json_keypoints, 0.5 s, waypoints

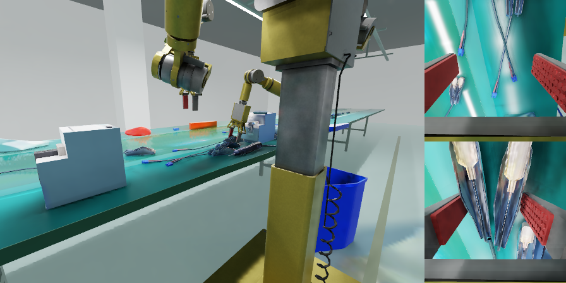R 429 -170 30, 19 12 -98, -97 16 -17, 60. L 403 154 207, 5 -3 -100, -98 19 -5, 80. Camera -217 619 239, 71 -67 -22, -69 -72 0
{"right": {"points": [406.7, -184.5, 146.6, 468.2, -176.6, 36.3, 390.2, -164.0, 22.8]}, "left": {"points": [397.3, 157.7, 327.1, 354.3, 163.8, 204.6, 452.1, 144.5, 209.9]}}

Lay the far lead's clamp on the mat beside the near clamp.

{"right": {"points": [406.5, -185.2, 141.1, 475.6, -178.7, 32.2, 382.9, -163.3, 16.0]}, "left": {"points": [396.5, 155.3, 327.4, 352.4, 162.0, 204.7, 452.8, 141.8, 210.4]}}
